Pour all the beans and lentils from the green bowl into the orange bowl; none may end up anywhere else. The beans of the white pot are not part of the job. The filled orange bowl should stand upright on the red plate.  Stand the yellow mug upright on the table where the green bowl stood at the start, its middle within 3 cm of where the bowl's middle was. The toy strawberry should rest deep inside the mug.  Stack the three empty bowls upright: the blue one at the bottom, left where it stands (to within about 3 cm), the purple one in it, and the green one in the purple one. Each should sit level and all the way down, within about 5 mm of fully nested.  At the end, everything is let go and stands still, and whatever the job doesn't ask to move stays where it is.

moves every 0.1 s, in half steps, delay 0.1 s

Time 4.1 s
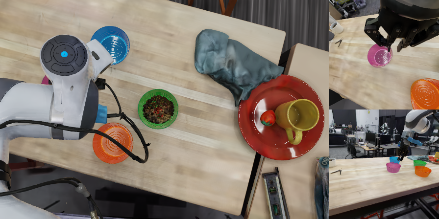C588 R440690272476597500403477510031e457592157

R486556505506500498468
R490532507506500500468
R493516509508502499471
R495510508508502499481
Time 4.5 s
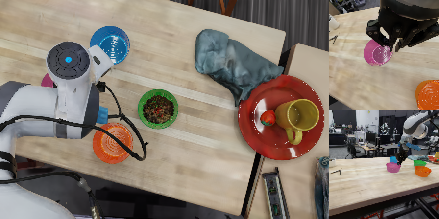C588 R439697272476597499403477509014e457593160

R494508506508502499491
R496510504506500498500
R496508502
R496508500
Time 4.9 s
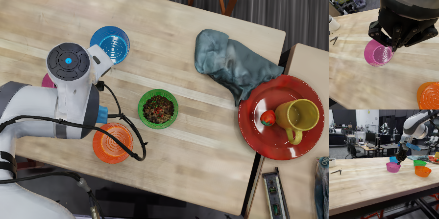C588 R438697273476597501403476509002e457593160

R498508498
R498508498
R500508496
R500508496
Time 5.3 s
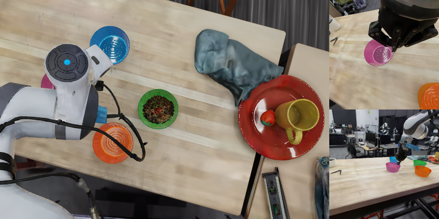C588 R438697273477597502403477509002e457593160

R500508496
R500508496
R500508496
R500508496
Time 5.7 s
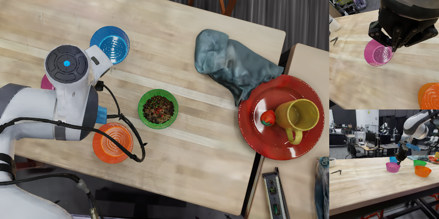C588 R438697273477597503403477509002e457593159

R500508496
R500508496
R500508496
R500508496
R502490498
R502474500
R515446509
R527418518
R553402538
R578398554
R608414574
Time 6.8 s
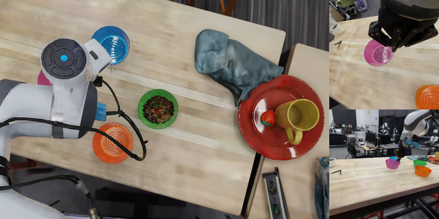C588 R440689276476597505403476509002e457593159

R625436591494500498498
R632462605492498499498
R634480610492498497498
R620494606492498497498
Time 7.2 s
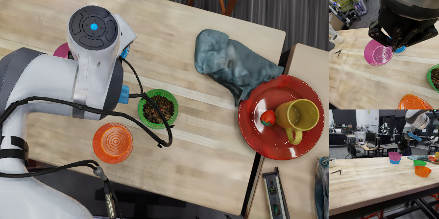C588 R456679287476597506404475509002e460595165

R607500596492498497498
R582510574492496497498
R562514558492496497498
R541510535492496499498
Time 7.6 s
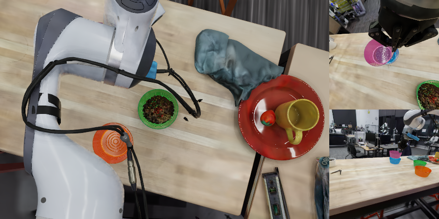C588 R469681300476597506403476510002e464602178

R525500518492498499498
R519492509494498498498
R516484501494498498498
R516484499494498498498
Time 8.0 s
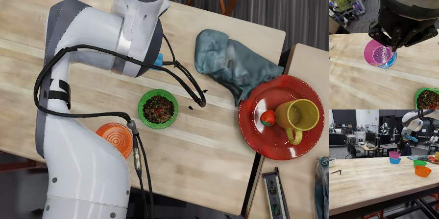C588 R472683303476597505403476509002e466605183

R516486497494498498498
R516490499494498496498
R514494501
R508498501
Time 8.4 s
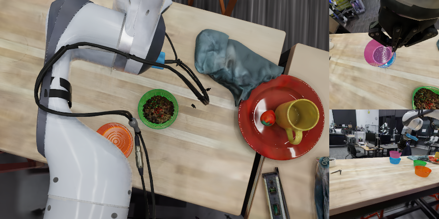C588 R473681303476597503403476509002e466606184

hold
hold
hold
hold
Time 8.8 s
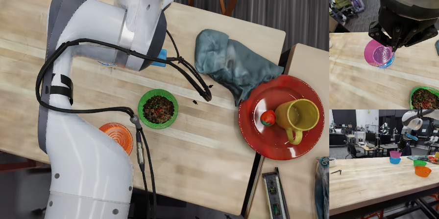C588 R474682303477597502403477509002e466607185

R498498498
R498498498
R498498498
R498498498
R498498498
R498498498
R498498498
R498498498
R498498498
R498498498
R498498498
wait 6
R500520496
R500538496
R500554498
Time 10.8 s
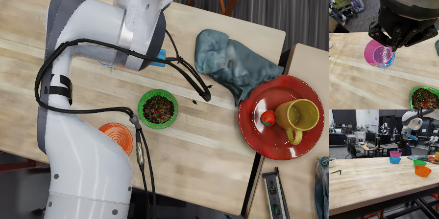C588 R474682303477597501403477509002e466607185

R500564504
R501560510
R501552512506500500498
R503538514506500500498
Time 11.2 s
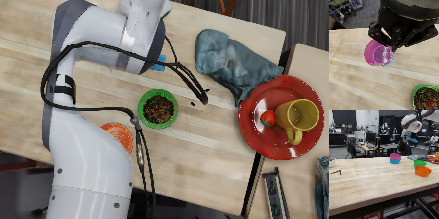C588 R473689301477597500403477510002e466607185

R503526516508498501498
R503518516508498501530
R501514518508498501530
R501512516506498502527
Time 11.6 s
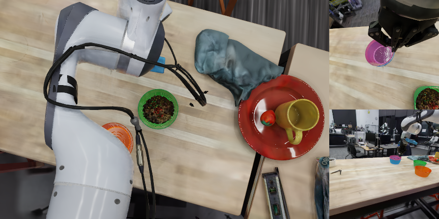C588 R474692301478597500403478511009e466607185

R501510516506498502518
R501510516506498502509
R501510516506498502500
R501510514506498502500
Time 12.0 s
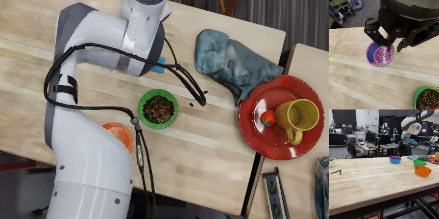C588 R474692301478597501403478511032e466607185

R499510510
R496506506
R496502504
R496498502
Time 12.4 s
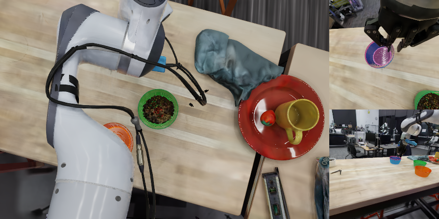C588 R474693303478598502403478510032e466607186

R498496500
hold
hold
hold
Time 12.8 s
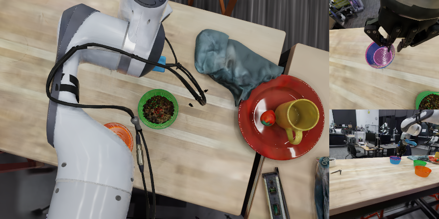C588 R474693303477597503403477509032e466607186

hold
R504480498
R508462495
R522454476
R535452455
R556458418
R574468384494498500500
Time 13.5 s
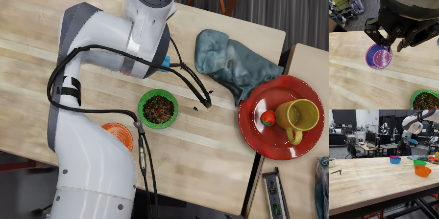C588 R477688302477597505403477509032e467605183

R590478355494498500500
R600486334494498500500
R601490324
R599494322
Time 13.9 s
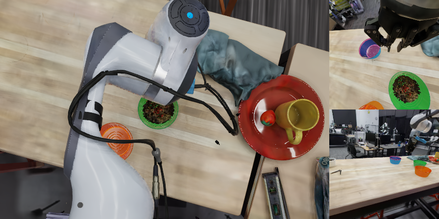C588 R492686287477597504403477509032e469599173

R590494333
R581496346
R563496373
R549498396
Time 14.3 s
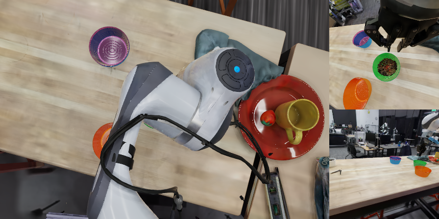C588 R507685266476597504403476509032e469594160

R527500430
R513500455
R506500471496498496500
R505500480496498496500
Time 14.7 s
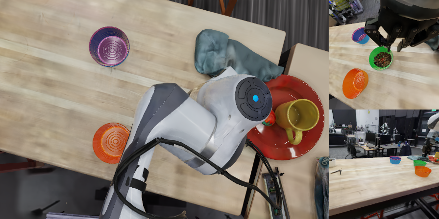C588 R511685257475597504404475509032e468592154

R507500481496498494500
R505498486
R501496490
R500496494
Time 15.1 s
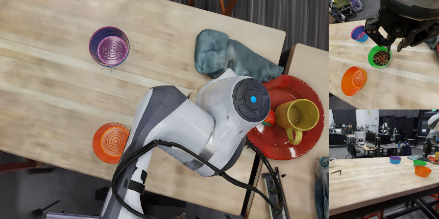C588 R512685255477597503403477508032e468592153

hold
hold
hold
hold
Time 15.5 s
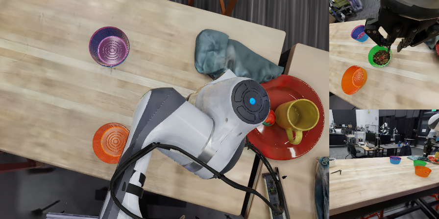C588 R512684255478597503403477508032e468591153

hold
R496520500
R492538501
R488562501
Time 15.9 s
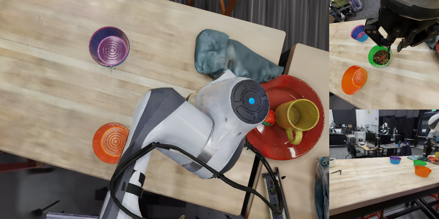C588 R511685254477597502403477509032e468591153

R486578507
R489576511
R489568515
R495544516504502502468
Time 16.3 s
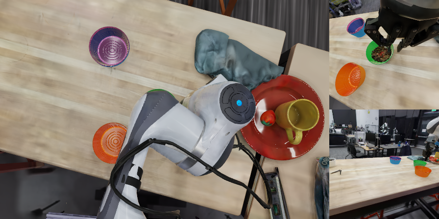C588 R509694253477597500403478509032e468592154

R497524518504502502468
R499512518506502502471
R499506520506502502481
R499506518506502502491
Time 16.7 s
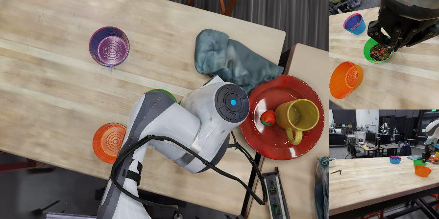C588 R509698253478597500403478509006e468592155

R501506516
R501508514
R503508510
R503508508
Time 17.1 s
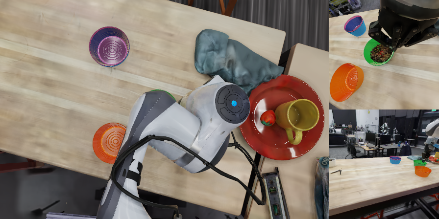C588 R508698254477597502403477510002e468592155

R503508508
R502508506
R502508506
R502508504
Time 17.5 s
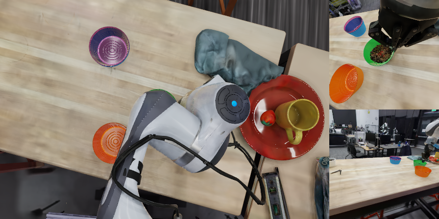C588 R508698254477597502403477510002e468592155

R502506504
R502506504
R502506504
R502506504
R502506504
R502506504
R502506504
R500486500
R500468498
R489436483
R480404467
R463378439498498476498
R451362411493500454498
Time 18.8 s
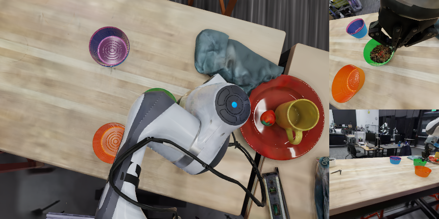C588 R508694255478598504403478509002e467591152

R436364388489500433498
R422374371488502423498
R426396371490504424498
R439414376493506430498
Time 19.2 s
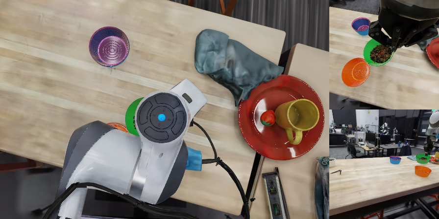C588 R499676246508600501401508507002e458589134

R462444392494506448498
R479464409495506462498
R499478432496506476498
R510484449495508486498
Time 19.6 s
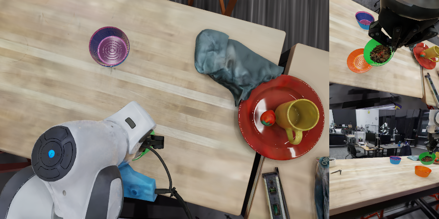C588 R490669235532595500405532507002e449591119

R513484463495508490498
R514482471495506492498
R514480473495506492498
R514478475497506492498
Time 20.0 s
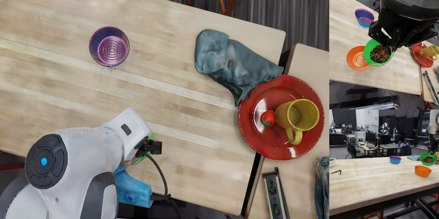C588 R490670232534594499406534507002e448591116

R510480477498504494498
R505484484
R501490492
R500496498
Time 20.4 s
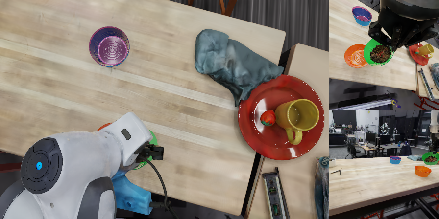C588 R491667230537593497408537509002e447592114

hold
R500504502
R500504502
R500504504
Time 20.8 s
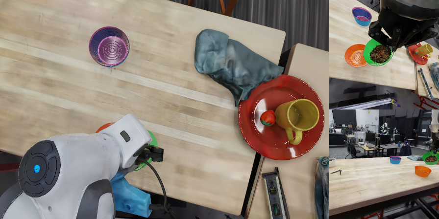C588 R491667229537593498408537509002e448592113

R500504504
R500504504
R500504504
hold
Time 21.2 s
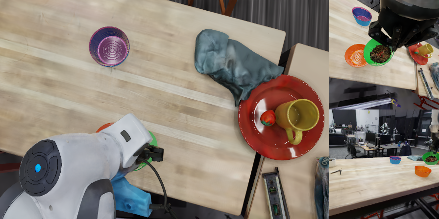C588 R491667229537593497408537509002e448592114

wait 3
R500498502
R500498502
R500498502
R500498502
R496494502499500492498
R492492503499500482498
